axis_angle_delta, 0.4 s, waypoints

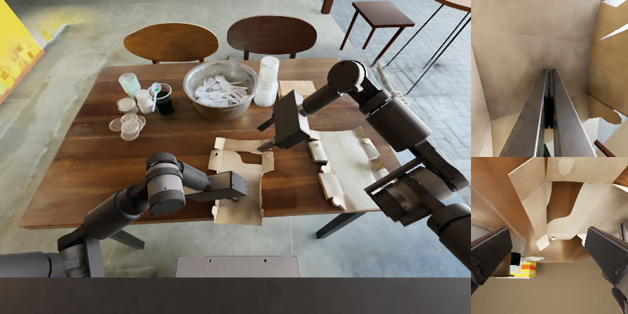R 576 -84 91, 4 62 -79, -100 4 -1, 80. L 398 5 18, 14 -48 -87, -7 -88 47, 0. Base. Head 0 56. Camera 149 1 618, 55 1 -83, 0 -100 -1

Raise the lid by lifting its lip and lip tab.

right position: 0.6 0.7 -3.5; rotation: 0.07 0.50 -0.86 2.2; gripper: 8.0
left position: -0.1 0.2 -0.1; rotation: 0.29 0.38 -0.88 0.2
base: 0.0 0.0 0.0
